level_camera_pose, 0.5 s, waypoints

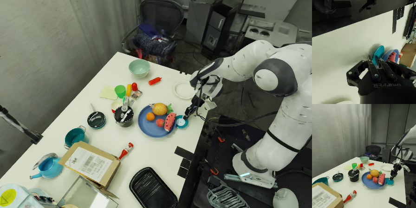R 198 934 529, -46 79 -42, -58 -62 -53, 22. Camera 955, 0 83 56, 100 0 0
R549734382454579458442438447022

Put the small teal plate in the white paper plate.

R548734381454579459442439447000
